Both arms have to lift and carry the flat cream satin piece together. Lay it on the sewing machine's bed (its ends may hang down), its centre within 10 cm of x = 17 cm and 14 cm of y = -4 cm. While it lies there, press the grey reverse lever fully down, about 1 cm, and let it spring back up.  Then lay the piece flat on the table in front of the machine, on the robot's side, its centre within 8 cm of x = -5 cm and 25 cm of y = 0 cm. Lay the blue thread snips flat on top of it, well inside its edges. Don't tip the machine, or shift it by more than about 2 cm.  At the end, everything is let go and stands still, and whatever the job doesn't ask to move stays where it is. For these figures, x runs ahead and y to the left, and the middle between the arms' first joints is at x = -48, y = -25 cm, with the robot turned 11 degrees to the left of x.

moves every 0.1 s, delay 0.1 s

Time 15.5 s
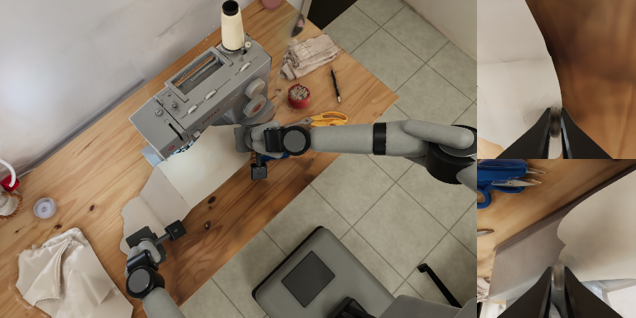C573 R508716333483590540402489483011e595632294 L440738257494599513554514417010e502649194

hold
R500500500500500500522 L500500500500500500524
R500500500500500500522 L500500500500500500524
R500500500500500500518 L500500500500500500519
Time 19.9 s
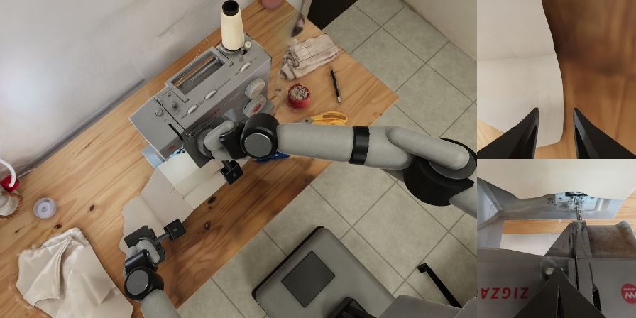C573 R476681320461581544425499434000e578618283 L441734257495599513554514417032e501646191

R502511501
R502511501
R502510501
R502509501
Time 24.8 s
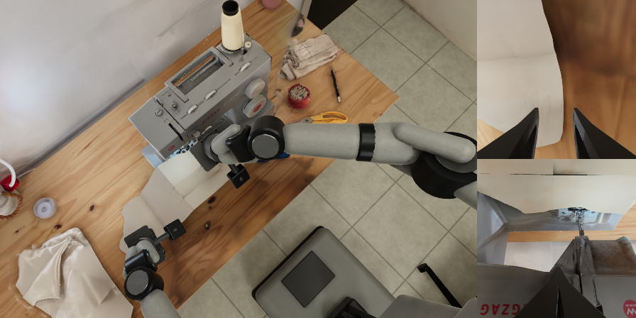C573 R481683317462582542424498435001e585619287 L441734257495599513554514417032e501646191

R526506507502509506508
R527514516502513509500
R528522518501515510510
R528526519500516510508
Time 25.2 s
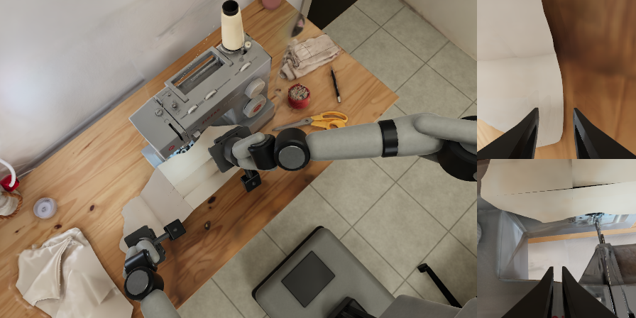C573 R491690320461579548417493445009e595620293 L441734257495599513554514417032e501646191

R526525519501516511512
R524524518502516511509e521525508
R523523516501515511512e519526506
R523524515500514510508
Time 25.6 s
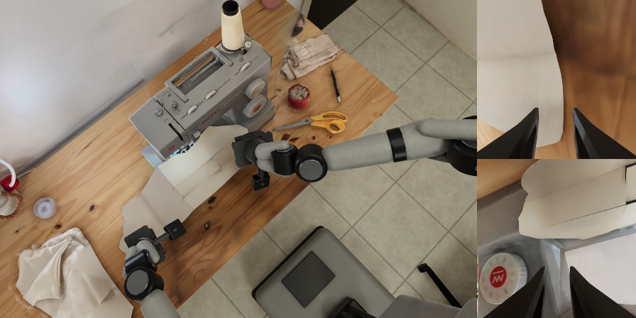C573 R504704327463574556408481465023e604629297 L441734257495599513554514417032e501646191

R515513514502510508507
R507504510502507507500
R497494504502503505500
R493488503502500504500
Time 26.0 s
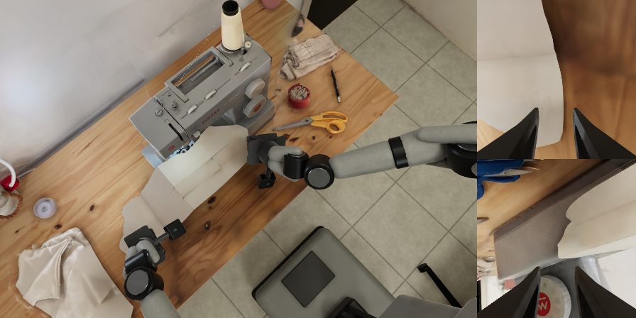C573 R512713330466572561406474479031e608637298 L441734257495599513554514417032e501646191

R492487503502499503500
R492487503502499503500
R493487504
R493487504
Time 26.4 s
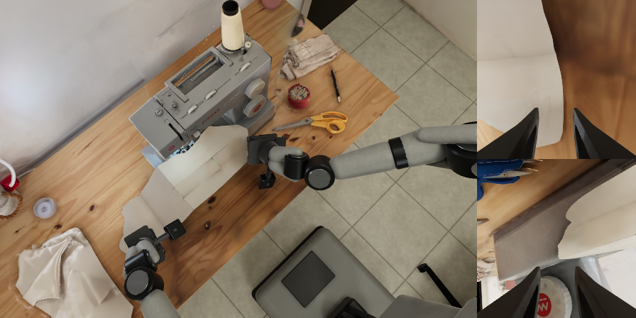C573 R512713330466572561406474478031e608637298 L441734257495599513554514417032e501646191

R494490503
R495492502
R496494501
R497496501
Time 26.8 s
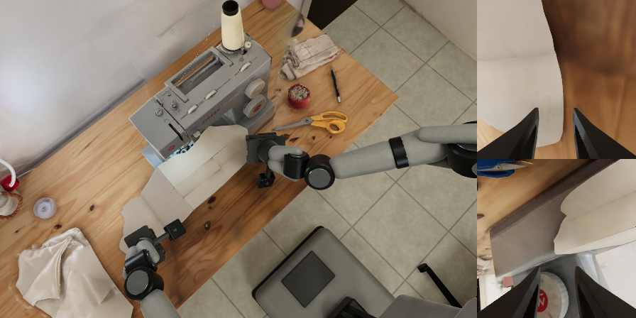C573 R511711331465570562406473477031e608637298 L441734257495599513554514417032e501646191

R499498500
hold
hold
hold
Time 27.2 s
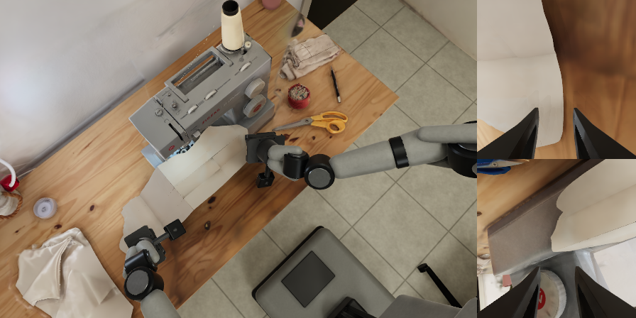C573 R510711331464570562407472477031e608636298 L441734257495599513554514417032e501646191

hold
R498504501502500501500 L500504500
R497509502504500503500 L499507501
R496516501504500504500 L499513501
R499525499504499503500 L502515504500500500500
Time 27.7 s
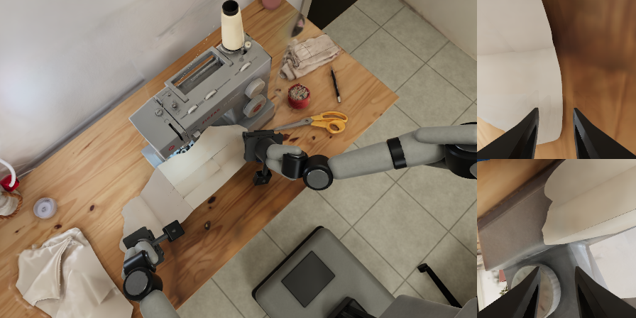C573 R508710333461565565408469476031e607638297 L439734256494599512554514417032e501647192

R500523499 L505516505
R499517500 L505515503
R499510500 L503510502
R499507500 L503507502
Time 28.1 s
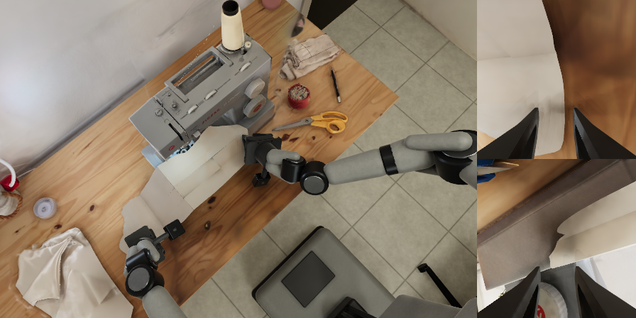C573 R508716333459562567409468474031e605643296 L439738257493599512554514417032e502649195

R500506499499500500468 L503505502500500500468
R500506498499500499468 L503505501500500500468
R501505498499500499482 L502504501500500500482
R500504498499500499494 L502504500500500500492
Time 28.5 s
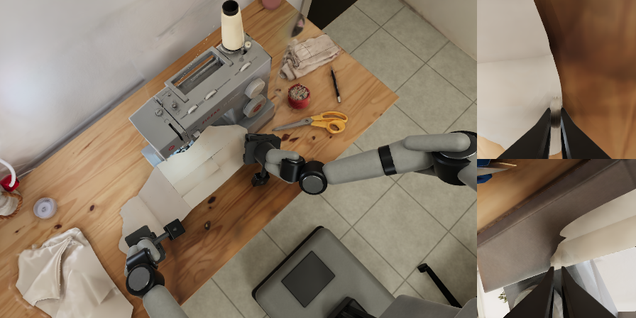C573 R508717334459562567409468474006e605643296 L439739257493599512554514417009e502649196

R501504498499500499494 L503504501500500500492
R501504498499500499494 L501502501500500500492
R501504499
R501503499
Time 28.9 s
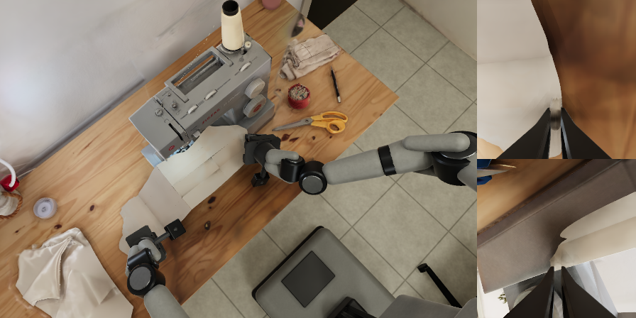C573 R507717333459563566409468474006e605643296 L439740257493599512554514417009e502649196

hold
hold
hold
R500497500500501497494 L500498499
R500495500500502495494 L499495498498500502492
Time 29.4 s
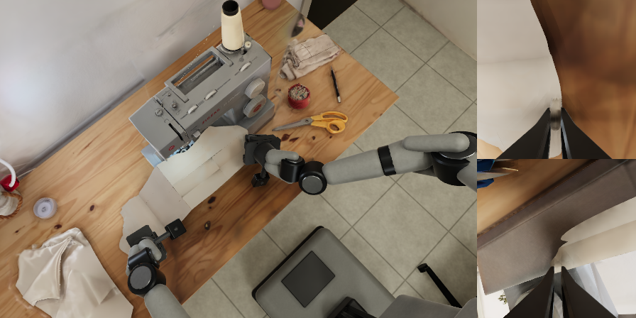C573 R508718333460563566408469475006e604643296 L439740257493599512554514417009e502649196

R498487500500503490494 L496487495496500505492
R497480501500504486494 L493480495495500507492
R495474501500504484500 L490475490493500508492
R495474500499504484500 L487469491493500510492
